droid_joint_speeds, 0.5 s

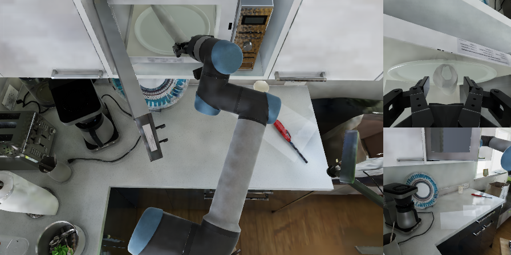R joints -199 -65 48 -119 -53 -210, 814 21 607, 74 38 -55, -46 89 0, 53. Camera 176 0 1220, 46 0 -89, 1 -100 0

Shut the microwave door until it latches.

[-0.01, -0.10, 0.12, -0.05, -0.05, 0.06, 0.37]
